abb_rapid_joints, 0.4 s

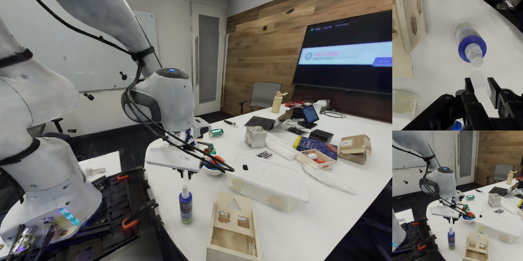R joints -45 -3 32 -166 33 165 -91, 344 -95 232, 11 9 -99, -71 71 -1, 24. Camera 186 -431 590, 46 77 -44, 86 -51 -1
MoveAbsJ [-45.4,-3.3,32.4,-165.6,33.2,164.9,-90.5], vmax, fine, tool0;
g_MoveTo 23.5;

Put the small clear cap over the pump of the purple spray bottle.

MoveAbsJ [-46.1,-4.2,30.9,-166.1,34.6,163.2,-93.8], vmax, fine, tool0;
g_MoveTo 0.0;
